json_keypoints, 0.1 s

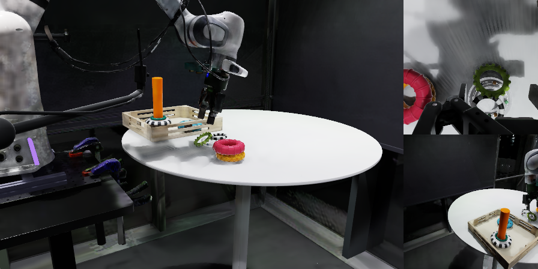R 540 -52 84, -30 4 -95, 18 98 -2, 84. Camera -48 -1037 359, 49 83 -27, 86 -50 0
{"arm": {"points": [575.8, -56.6, 198.5, 530.5, -103.3, 85.1, 549.0, -1.2, 83.2]}}

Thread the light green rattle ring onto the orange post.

{"arm": {"points": [578.6, -55.4, 199.1, 532.9, -102.0, 86.0, 551.2, -0.6, 83.7]}}
